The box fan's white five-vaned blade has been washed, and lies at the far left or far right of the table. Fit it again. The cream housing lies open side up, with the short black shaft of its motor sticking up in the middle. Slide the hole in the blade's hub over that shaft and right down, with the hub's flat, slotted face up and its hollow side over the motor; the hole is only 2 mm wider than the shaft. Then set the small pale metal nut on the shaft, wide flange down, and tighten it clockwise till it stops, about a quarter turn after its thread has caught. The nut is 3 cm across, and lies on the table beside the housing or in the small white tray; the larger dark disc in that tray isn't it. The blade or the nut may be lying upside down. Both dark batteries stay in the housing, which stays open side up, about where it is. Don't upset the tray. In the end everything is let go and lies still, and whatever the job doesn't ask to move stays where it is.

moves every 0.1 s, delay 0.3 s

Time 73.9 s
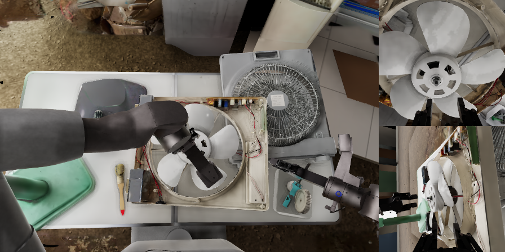C574 R568688279423545545547588493025e620642170 L503692291514599508423516438042e427585262

L497497499
hold
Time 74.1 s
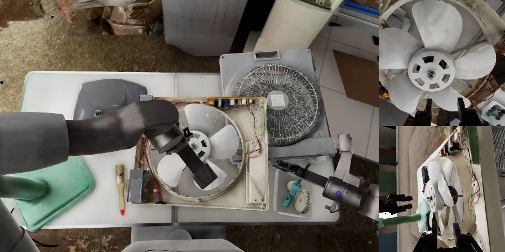C574 R568688279423545545547588493025e620642170 L500689290514599508423516438042e423583260

hold
hold
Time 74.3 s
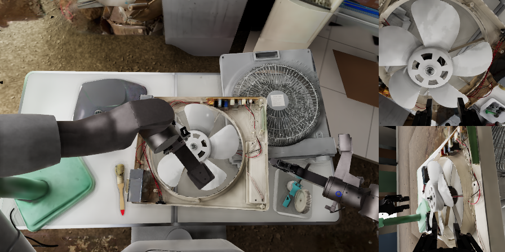C574 R568688279423545545547588493025e620642170 L499688290514599508423517438042e422583259

hold
hold
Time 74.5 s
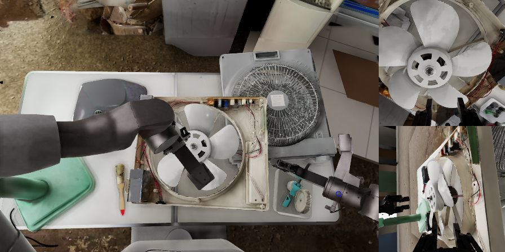C574 R568688279423545545547588493025e620642170 L499688290514599508423516438042e422583259

hold
hold
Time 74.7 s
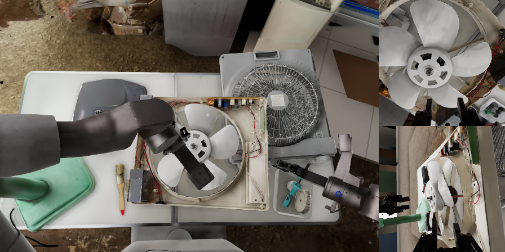C574 R568688279423545545547588493025e620642170 L499688290514599508423516438042e422583259

hold
hold
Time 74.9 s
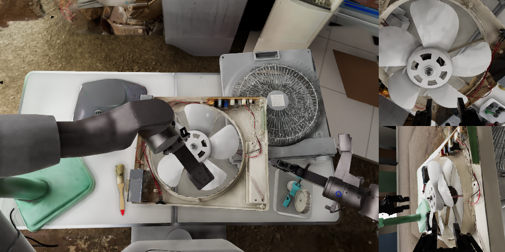C574 R568688279423545545547588493025e620642170 L499688290514599508423516438042e422583259

hold
hold
